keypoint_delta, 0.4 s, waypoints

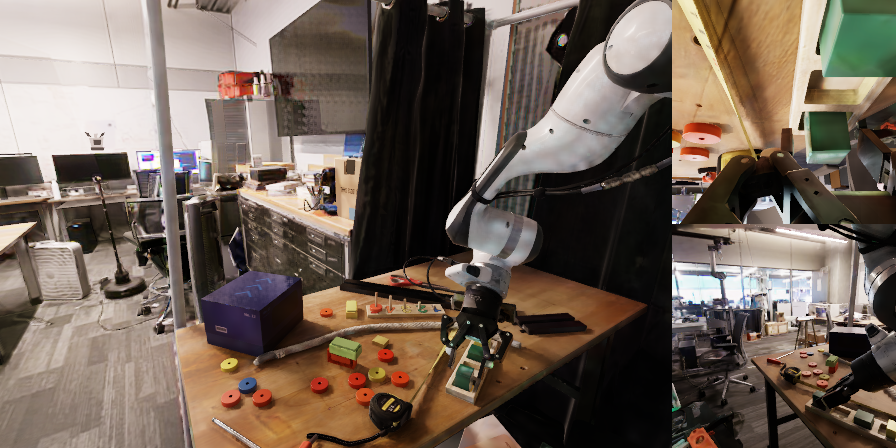R 244 451 569, -41 70 -58, 81 0 -59, 48. Camera 487, -1 25 97, 100 3 0

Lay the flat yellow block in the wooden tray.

R465425528531536537524537542
